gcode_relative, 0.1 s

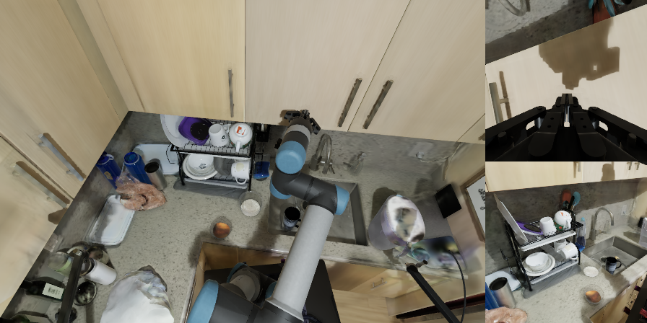R 513 -42 695, 92 -27 -28, 34 91 24, 1. Camera -156 133 1300, 60 4 -80, 6 -100 0

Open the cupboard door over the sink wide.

G91 G1 X-9.1 Y-17.8 Z7.6 A-1.6 B1.7 C-0.7 S0.0
